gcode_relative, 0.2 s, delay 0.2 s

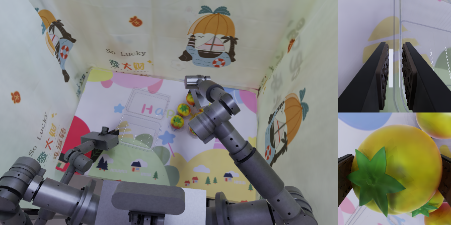R 541 -128 90, 24 10 -97, -88 -40 -26, 69. L 326 251 54, 60 -34 -72, -16 -94 31, 12. Camera -35 -39 1180, 40 2 -91, 9 -100 1

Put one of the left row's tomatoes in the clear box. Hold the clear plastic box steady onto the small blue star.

T1 G91 G1 X-23.1 Y39.2 Z2.5 A0.9 B-0.1 C9.6 S57.4
T2 G91 G1 X-0.3 Y0.2 Z-0.7 A0.0 B0.0 C0.0 S1.7
